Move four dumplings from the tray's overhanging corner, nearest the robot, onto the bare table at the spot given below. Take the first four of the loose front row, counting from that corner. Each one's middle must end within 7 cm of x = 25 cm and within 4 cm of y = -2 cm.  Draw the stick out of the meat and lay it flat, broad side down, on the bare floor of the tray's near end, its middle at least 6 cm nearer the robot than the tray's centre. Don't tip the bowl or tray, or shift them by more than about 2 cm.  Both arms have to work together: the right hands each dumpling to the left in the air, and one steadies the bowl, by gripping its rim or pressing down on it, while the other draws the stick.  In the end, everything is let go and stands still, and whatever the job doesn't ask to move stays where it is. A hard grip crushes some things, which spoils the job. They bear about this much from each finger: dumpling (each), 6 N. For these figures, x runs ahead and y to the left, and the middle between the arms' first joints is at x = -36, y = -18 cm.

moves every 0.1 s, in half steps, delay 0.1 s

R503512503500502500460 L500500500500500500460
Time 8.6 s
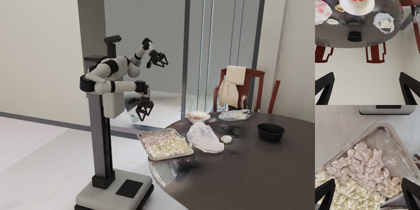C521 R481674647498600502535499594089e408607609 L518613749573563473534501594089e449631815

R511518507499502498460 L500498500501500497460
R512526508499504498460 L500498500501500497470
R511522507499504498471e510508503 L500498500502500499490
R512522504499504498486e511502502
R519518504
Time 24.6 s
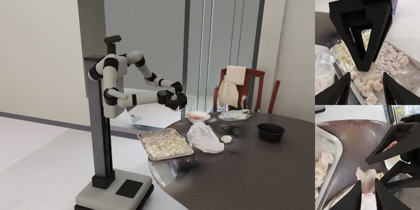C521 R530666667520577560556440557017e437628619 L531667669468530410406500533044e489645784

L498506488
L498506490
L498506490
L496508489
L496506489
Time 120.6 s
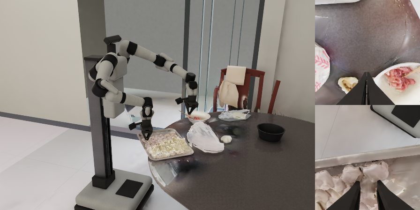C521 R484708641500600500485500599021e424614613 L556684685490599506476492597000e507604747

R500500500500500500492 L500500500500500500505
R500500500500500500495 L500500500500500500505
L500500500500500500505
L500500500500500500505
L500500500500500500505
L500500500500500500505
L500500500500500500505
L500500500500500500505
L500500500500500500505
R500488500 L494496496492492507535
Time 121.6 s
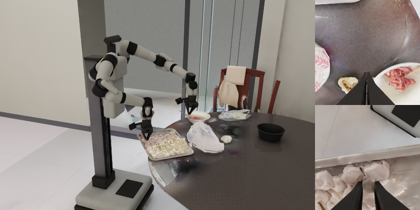C521 R484709641500600500486500599015e424614613 L556684685490599506476492597000e507604747

R500476500 L487490494484484515535
R498476501 L489492500486484514521
R502472499 L494494502489488511500
R499472498 L490498497489490511500
R502468499 L490498495489488511500
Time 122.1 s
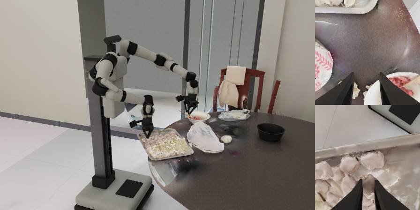C521 R485703642500600501487499599015e424612613 L552681684479598495467498594034e507604751

R503468501 L493496498489488511500
R500478500 L496498500492492507500
R505482502503504501500 L495498498491492505500
R509482507508508503500 L490498495488490509500e498494511
R515480507510510503500 L491498499489488511500e498496511
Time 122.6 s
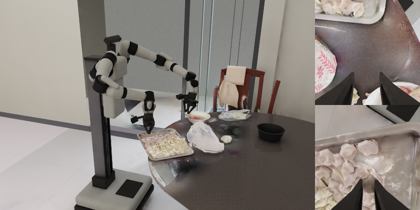C521 R487697644499600505489495599015e425609613 L550679682472595483459504591034e507604754

R518482502507510502500 L495498504491488510500
R515482507506506500500 L499496503492490507500
R517484506506508500500 L496494500492492507500
R520484507507510502500 L490496495490490508500
R524482508506510500500 L492496497488488509500
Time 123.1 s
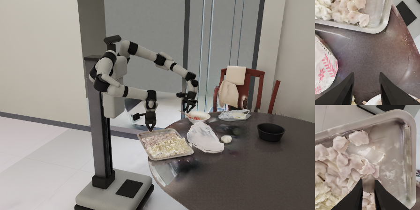C521 R491694646498599512498488599015e427607613 L548678682467591475451506587034e507604757

R527482509508510499500 L494498500489488511500
R521486505506508500500 L494500500493490509500
R521486505506510500500 L493498498492492507500
R523484510508510499500 L492494497488490509500
R527482509508510499500 L491498499489488511500
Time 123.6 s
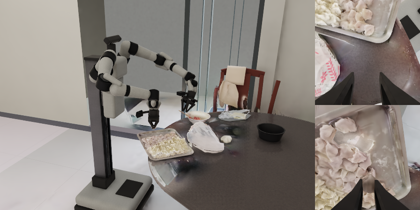C521 R496690649500598520506480598015e429607614 L546676681463586464443509582034e506604761

R527482509508510499500 L494500500491488510500
R522486507506510500500 L494498500492492507500
R519486506506510500500 L493496498490492508500
R522484507509510501500 L493496498491488510500
R524484508509510501500 L493498498491488510500
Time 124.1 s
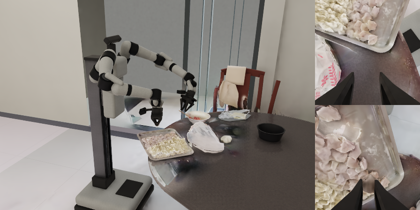C521 R501686652501596528514472595015e432606615 L544675680460579454435510576034e506605765

R525482510508510499500 L491498499488490509500
R521486509506508500500 L494500500490490508500
R522486507506508500500 L494500502493490509500
R524484506506510500500 L493496498491490510500
R525482510508512499500 L490496497489490511500
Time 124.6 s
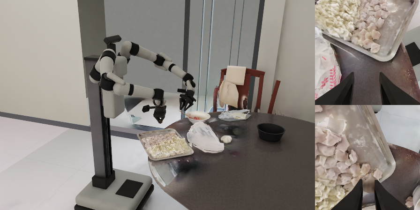C521 R506683655504594535522466591015e434606616 L543673679458572445428511569034e505606768

R525482510509510501500 L491498499491488510500
R519486506507508502500 L494500502492490507500
R520484507506508500500 L494498500492490507500
R523484509508510499500 L491500499491490510500
R524484508509510501500 L491498499489490511500
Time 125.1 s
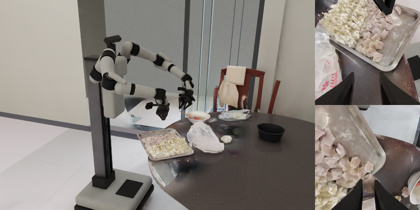C521 R512679658506591542529458586015e436606616 L541671678458563435422511561034e504607772

R524482508509510501500 L491498499489488511500
R522484507506510500500 L494498500492490507500
R522484507506510500500 L492498501492492507500
R522486507506510500500 L491500499491490510500
R523484510509510501500 L489502500492490512500
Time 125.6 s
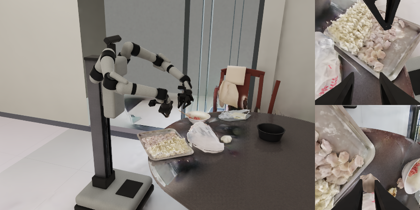C521 R517675660510587548537452580015e438606617 L539669677460554426416510553034e503609775

R523482510509510501500 L489500500491490510500
R522486507506508500500 L492500501492490507500
R519486506506508500500 L493500503492492507500
R519486506506508500500 L492500501493492509500
R519488504506508500500 L493500498493492509500
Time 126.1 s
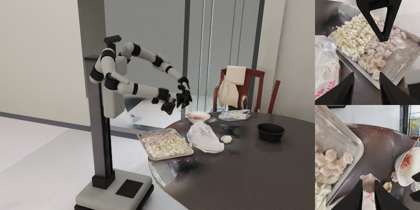C521 R522672663513584553542447573015e440606618 L538668676462546420411507546034e502610778

R517488504506508500500 L493500498494494507500
R515490505504508500500 L494500500493494505500
R515490505504506500500 L494500500493494505500
R512492504504504500500 L492500501496494506500
R509494501 L494500502495496504500
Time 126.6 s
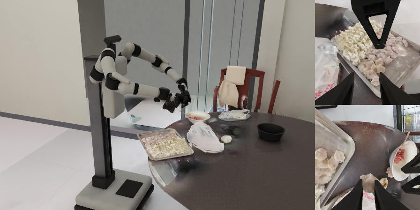C521 R525669665516581557546443568015e441606618 L536667676464540416409504541034e501611780

R509494501503504501500 L496500501495496504500
R509494501503506501500 L496500501495496504500
R509492501e497508499 L496498500495496504500
R507494502502504499500e497508499 L495498498495496504500
R506494504 L493498498497496503500
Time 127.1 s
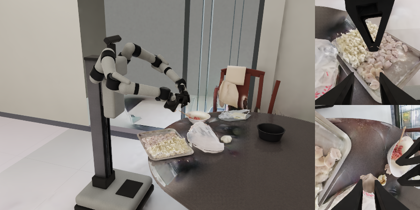C521 R529667665519580557548442566015e441607618 L536666675466536413407502538034e500612781

R501498508504502500500 L494498500497496503500
R503498507 L494498500497496503500
R505498507505502502500 L496500501494496502500
R505496507505504502500 L494502500495496504500
R504498505 L494502500495496504500
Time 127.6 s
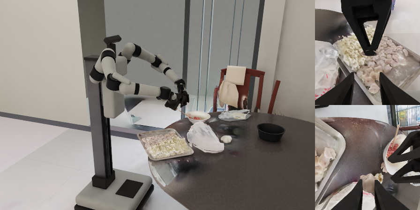C521 R530666666520578559550440563015e442607618 L535666675467533411406501535034e500612782

R505498502503504501500 L494500500497496503500
R506496504 L494498500497496503500
R503498503 L496500501
hold
L499504503
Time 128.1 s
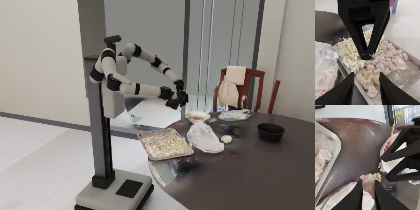C521 R531665667521577560551439561015e442607619 L534665675469531410406500533034e500612783

hold
hold
hold
hold
hold
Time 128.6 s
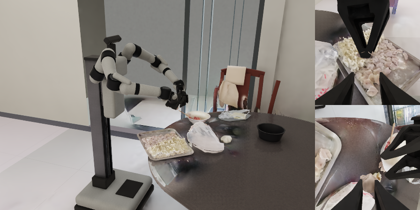C521 R531665667521577560551439561015e442607619 L534665675469531410405500533034e499612783

hold
L498500494
L498500490
L497502486
L496502484498500501500
L494502483
L495504487
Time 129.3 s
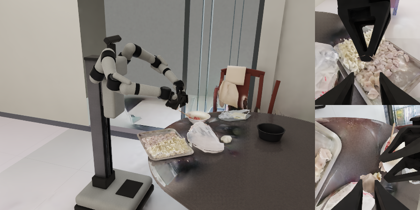C521 R531665667521577560551439561015e442607619 L533665673469529409405500532034e500613782

L497504486
L496504484
L496504484
L497508486
L497510486
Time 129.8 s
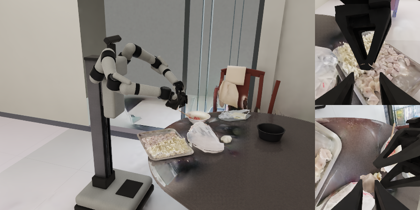C521 R531665667520577560551439561015e442607619 L532665670469528409405500532034e500614781

L498510490
L498510490
L498512490
L495510487
L495512487
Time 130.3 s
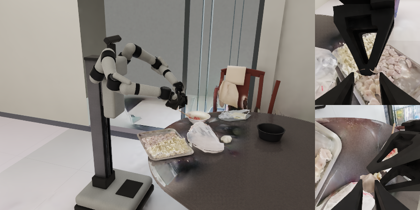C521 R531665667520577560551439561015e442607619 L532665667469528409405500532034e501615780

L495512487
L498510490
L499508496
L501508497
L502508499
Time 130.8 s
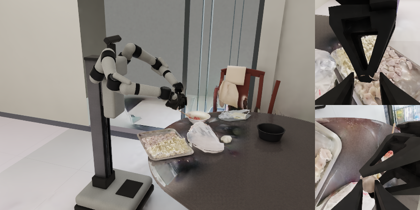C521 R531665667520577560551439561015e442607619 L531666666469528409405500532034e501616778

L500508500
L500508500
L500506500
hold
hold
hold
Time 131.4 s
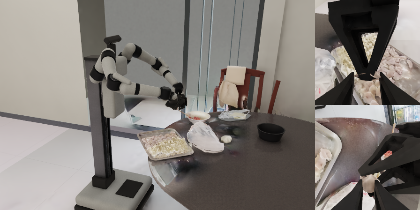C521 R531665667520577560551439561015e442607619 L531667666469529409405500532034e501616778

hold
L500500500500500500489
L500500500500500500489
L500500500500500500495
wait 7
R500500500502500499525
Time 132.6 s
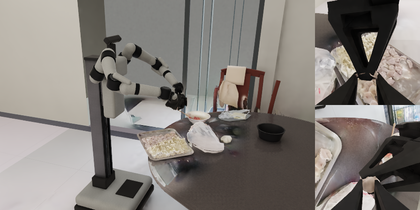C521 R531665667520577560551439561015e442607619 L531667666469529409405500532024e501616778

R500500500502500499525
R502498499500500500515
hold
hold
hold
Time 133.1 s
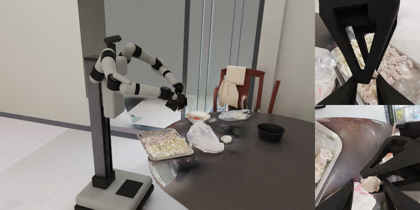C521 R531665667520577560551439560039e442607619 L531667666470529409405500532024e501616778

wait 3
R495492493
R492482486
R489482483
R485486478 L503502501
R479488478 L506504504501502497500
R476488477 L509504507
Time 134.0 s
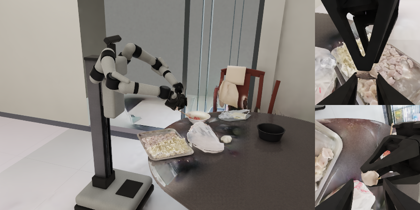C521 R529662663521577561552439560039e440605618 L531668666469530410405500532024e501616778

R474486482 L514504508503502497500
R474488482 L512504508
R481494490 L508498503
R478498493498502501500 L510496503502504495500
R473502495495504504500 L510498505505508492500
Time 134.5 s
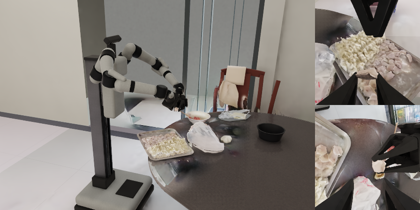C521 R524661660520577560552440560039e435602616 L532671668467533411406500535024e501616777

R471504485493508505500 L512498504507508491500
R473502480491510505500 L513492501507506491500
R470504484491508505500 L513494501507506491500
R471502485493508505500 L512496504505508492500
R481502490494506502500 L510496503504506494500
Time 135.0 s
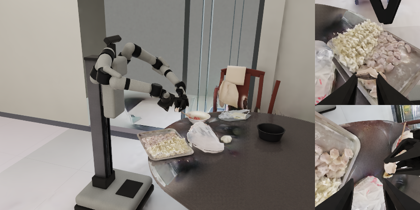C521 R517662656521582554559446560039e429597615 L533672669463541416409504542024e502614776

R481504490495506504500 L511494502503504492500
R475506490493506505500 L511494502505506492500
R470506488491508505500 L512496504507508491500
R471506485489508506500 L511496502507508491500
R471506485489508506500 L511494502507506491500
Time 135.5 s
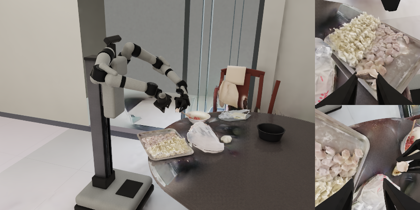C521 R512663653521585548565451559039e423593614 L534673670461547421412507547024e503613774

R470508488491508505500 L512494504507506491500
R477504491495506504500 L511494502504504494500
R479504491493506505500 L510498503504506494500
R475506490491508505500 L510498503506508493500
R469508491492508507500 L511494502505508492500
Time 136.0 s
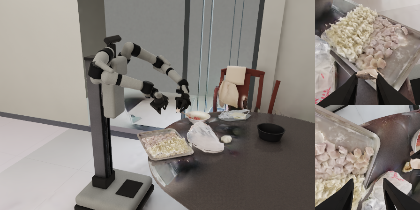C521 R507665651520589542571457557039e418590614 L536674671459554426416508553024e504611772

R469508486492508507500 L513490501505506490500
R471506485491508505500 L511494502507506491500
R470506488491508505500 L512496504507508491500
R479504491495506504500 L509494501504506494500
R480506493495506504500 L507496502504504494500
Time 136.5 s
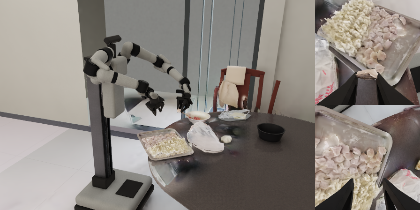C521 R501667648518592536576464554039e413586615 L537674672459561432419510558024e505610770

R476510492491506505500 L510496503505506492500
R469514491490508508500 L512496504507508491500
R472512487491508505500 L512496504507508491500
R472512487491508505500 L510496503505508492500
R470512488491508505500 L509496501505508492500
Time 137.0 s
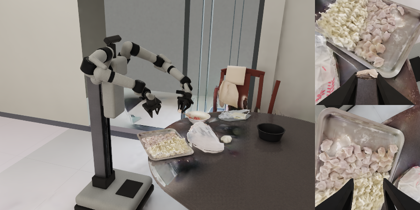C521 R495670645516594529582471550039e410584616 L539675674459567439424511564024e505608768

R480506493493504505500 L506494500504506494500
R483510494493506505500 L506492500504506494500
R483518496491508505500 L510496503505508492500
R476524498492506507500 L510498505505508492500
R478522498492508507500 L510496503505508492500
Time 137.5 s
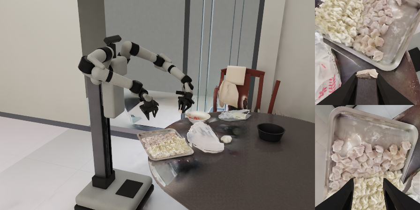C521 R491674643513597522586478546039e407583617 L540676675459573445428512568024e506607766

R477522496491508505500 L509494501507508491500
R476524498491508505500 L509494501507510491500
R485514499495504504500 L506494500504506494500
R490516502495504504500 L507496502502506495500
R490524502493506505500 L510496503505506492500
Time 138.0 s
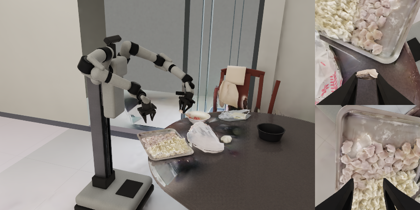C521 R488678641511598515590483541039e407584617 L542677676460578451433512573024e506606764

R485532506492508507500 L510498503507508491500
R485530510493506509500 L509494501505508492500
R490528512494506507500 L508498503506508493500
R489530511494506507500e508524493 L510498503507508491500
R491520510496504506500e503518492 L506494500504506494500
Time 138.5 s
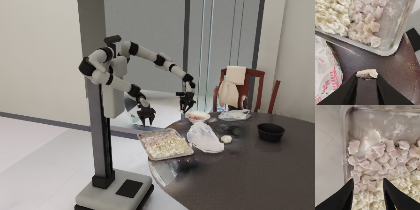C521 R484686641505600508594492535039e409586616 L544678677463583459438511578024e506605761

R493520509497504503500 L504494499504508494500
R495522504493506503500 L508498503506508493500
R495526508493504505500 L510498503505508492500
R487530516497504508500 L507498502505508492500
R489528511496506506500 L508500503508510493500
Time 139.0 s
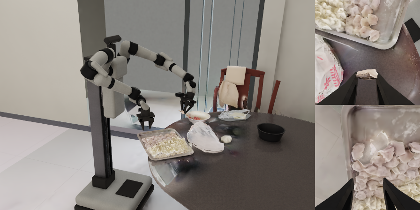C521 R483692642502600503595497530039e411591615 L545678677466587465443511582024e507604759

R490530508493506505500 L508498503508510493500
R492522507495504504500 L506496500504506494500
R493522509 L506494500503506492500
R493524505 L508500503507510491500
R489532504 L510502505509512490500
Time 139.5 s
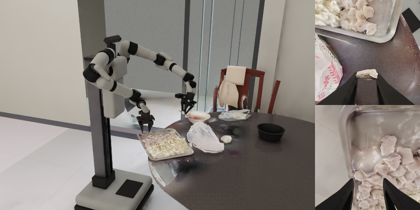C521 R482697643499600500596501527039e414595614 L546679679469591473450508586024e507603757

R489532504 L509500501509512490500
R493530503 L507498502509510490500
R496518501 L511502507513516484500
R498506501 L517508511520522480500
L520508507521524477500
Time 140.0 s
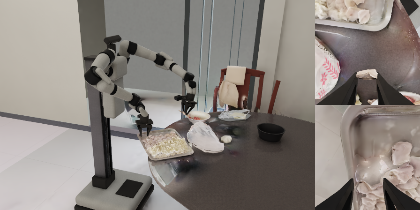C521 R480703643499600500596501527039e415597614 L549682681478597488462502592024e507602752

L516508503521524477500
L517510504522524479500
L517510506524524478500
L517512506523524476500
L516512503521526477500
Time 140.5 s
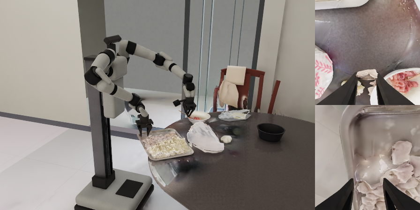C521 R480703643499600499596501527039e415597614 L554687683499599512481488597024e506601744

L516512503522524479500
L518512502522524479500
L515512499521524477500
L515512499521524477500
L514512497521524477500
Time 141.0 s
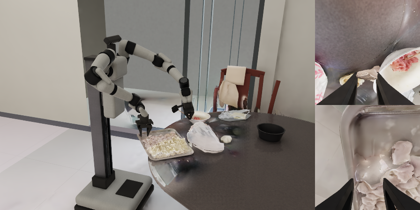C521 R480703643499600499596501527039e415597614 L557691686523593530498469595024e504602737

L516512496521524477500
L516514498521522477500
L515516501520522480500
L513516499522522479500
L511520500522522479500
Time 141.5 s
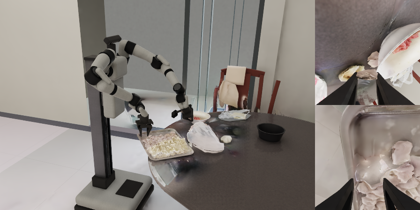C521 R480703643499600499596501527039e415597614 L562695686549578540509450586024e502604731

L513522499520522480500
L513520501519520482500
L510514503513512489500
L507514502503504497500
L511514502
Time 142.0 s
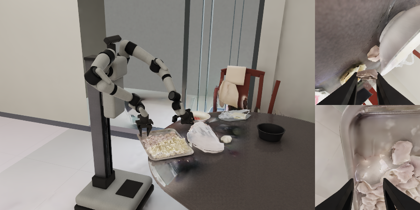C521 R480703643499600499596501527039e415597614 L564699687564565542514437577024e500609727

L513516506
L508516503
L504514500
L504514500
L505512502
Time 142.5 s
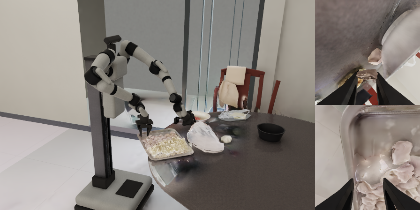C521 R480703643499600499596501527039e415597614 L568703688564564542513437577024e500612726

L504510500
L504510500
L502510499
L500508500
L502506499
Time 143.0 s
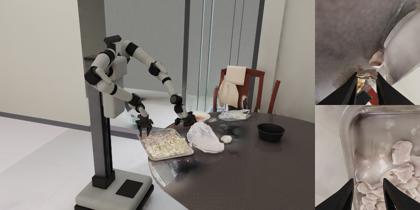C521 R480703643499600499596501527039e415597614 L569705689564564542513437577024e499613725

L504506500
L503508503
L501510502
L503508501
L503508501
